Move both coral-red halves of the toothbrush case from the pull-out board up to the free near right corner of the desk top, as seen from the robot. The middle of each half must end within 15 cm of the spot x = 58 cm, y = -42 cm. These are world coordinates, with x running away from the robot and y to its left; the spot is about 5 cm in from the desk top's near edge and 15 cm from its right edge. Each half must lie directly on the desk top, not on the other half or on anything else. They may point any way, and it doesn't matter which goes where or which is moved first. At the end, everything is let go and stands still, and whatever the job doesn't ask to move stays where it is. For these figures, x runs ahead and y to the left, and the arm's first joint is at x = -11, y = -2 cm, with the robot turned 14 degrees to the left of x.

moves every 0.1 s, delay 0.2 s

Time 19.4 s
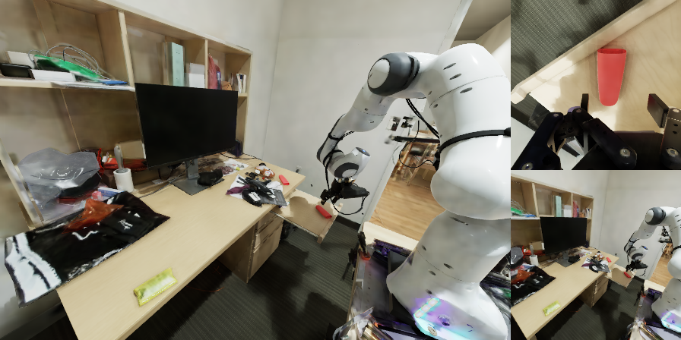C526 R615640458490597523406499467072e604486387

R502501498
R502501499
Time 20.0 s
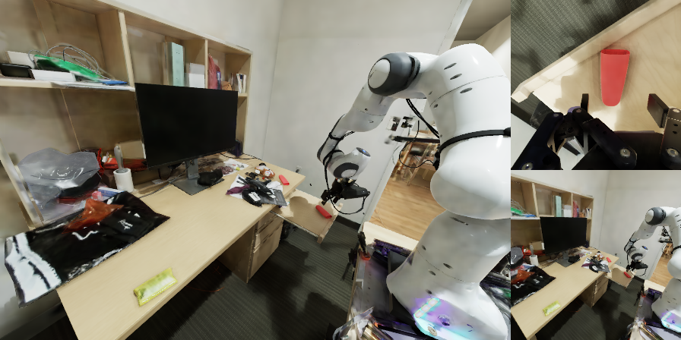C526 R616640458492597524406500466072e605486387

hold
R498512502
R496523505
R495537508
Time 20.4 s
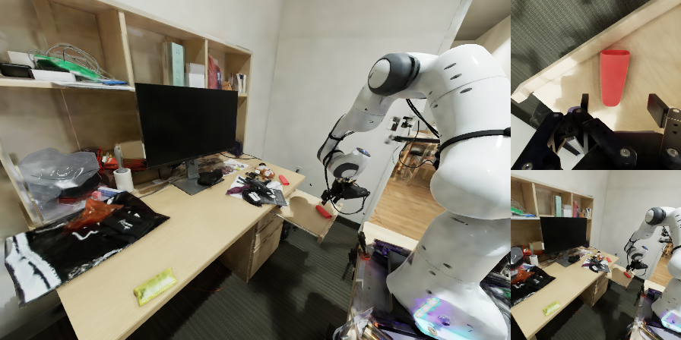C526 R616640458491597524406500466072e605486387

R496546511
R498544512
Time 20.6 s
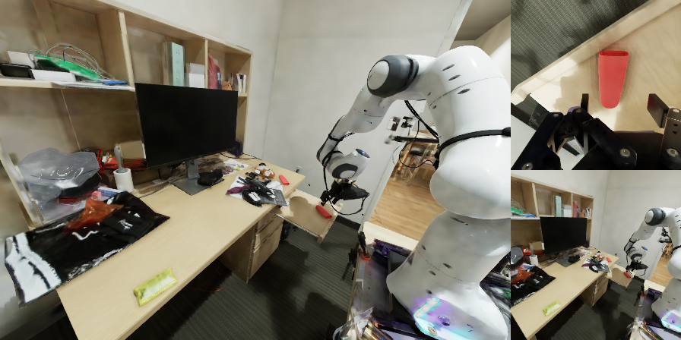C526 R615643458491597524406500466072e605488389

R499539513
R500527512
